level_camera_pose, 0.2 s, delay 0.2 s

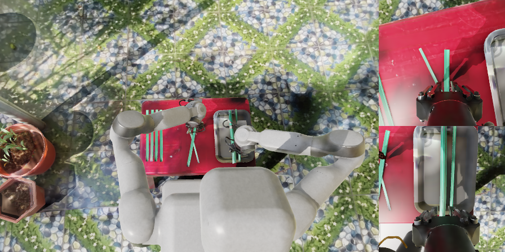R 222 1345 277, 0 100 -1, 100 0 6, 28. L 14 1420 415, 0 100 0, 99 0 -17, 24. Camera 1433, -1 96 29, 100 1 0
R556836319500600499600500506028 L503855354500600500599500483024

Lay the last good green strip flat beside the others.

L504856354500600500598500483017
